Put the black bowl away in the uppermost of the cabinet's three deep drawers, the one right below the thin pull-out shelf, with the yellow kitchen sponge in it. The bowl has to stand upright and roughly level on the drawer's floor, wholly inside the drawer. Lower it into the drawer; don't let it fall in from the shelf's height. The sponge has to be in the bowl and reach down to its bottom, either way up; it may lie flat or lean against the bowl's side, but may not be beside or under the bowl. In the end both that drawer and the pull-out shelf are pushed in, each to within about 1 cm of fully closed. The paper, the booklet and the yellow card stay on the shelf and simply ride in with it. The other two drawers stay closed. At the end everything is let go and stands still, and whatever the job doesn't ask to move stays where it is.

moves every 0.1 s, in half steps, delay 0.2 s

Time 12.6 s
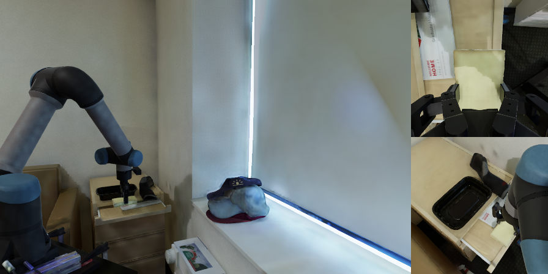C507 R394622572500600499544500410053

R427476631
R429496627500506500490
R431500619
R446520593500504500490
R459538573
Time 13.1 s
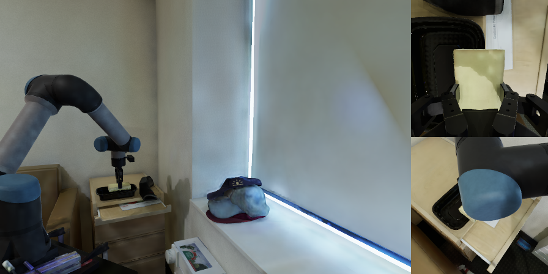C507 R378614600500600500542500409053

R480562537
R488572521
R497566505
R498552503
R500524500501502498525
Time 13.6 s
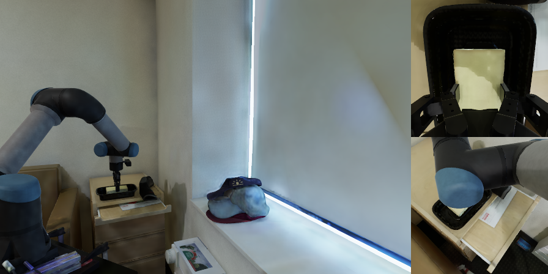C507 R371625612500600499541500409053

R500510500500502500525
R499500497500502500525
R500500500500500500518
R501500498500500500506
hold
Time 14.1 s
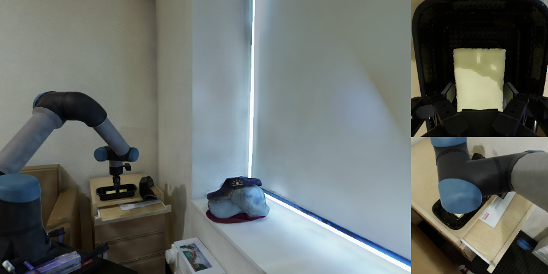C507 R371630612500600499540500408075

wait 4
R502484501
R502472501
R503444499
R504424497
R512426482506500501495
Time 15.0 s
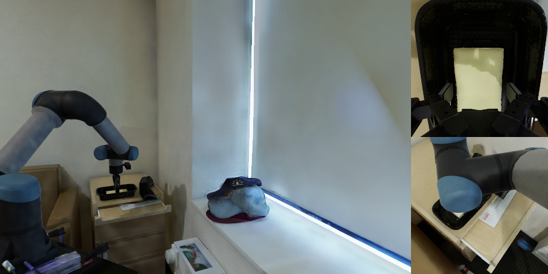C507 R371627612500600499540499408078

R520442468508500502495
R537474438513500505484
R547492421515498506489
R560510394518498508476
R565514383520498509485
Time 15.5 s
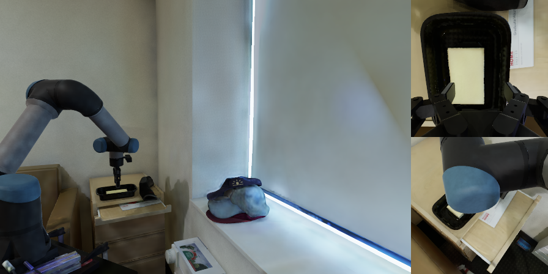C507 R375616604498600504540505409067

R570518374522500510472
R570518374524498511485
R569516373522498510473
R569516372522498510486
R565518380520500509475
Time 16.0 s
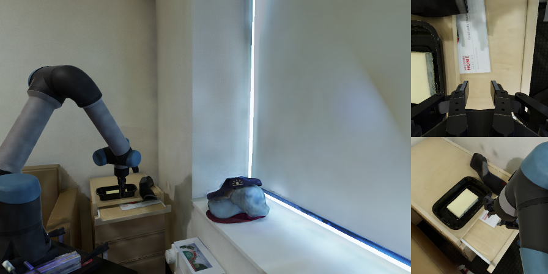C507 R390620577490597521541523412032

R561518390520498509487
R546532418520498509483
R536544440520498509493
R515570474520500509494
R505586491517500510500
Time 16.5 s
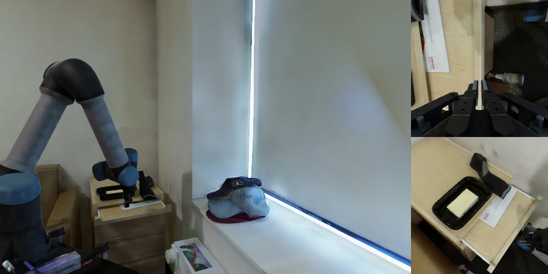C507 R403625553483592536540540417004

R492586509516500509500
R491572516512500507500
R487542527509500505499
R486522533505500503499
R478506543507500504499
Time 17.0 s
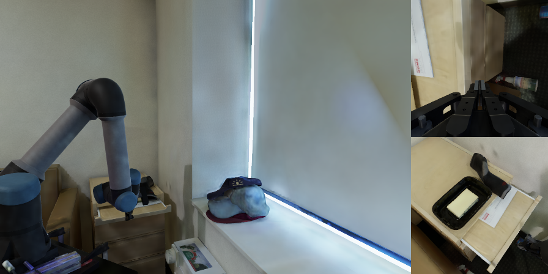C507 R403641552478585547537552423001

R473506549509500505499
R462506568516500509499
R451508583522500510499
R441508593532500516499
R437510593538500519499
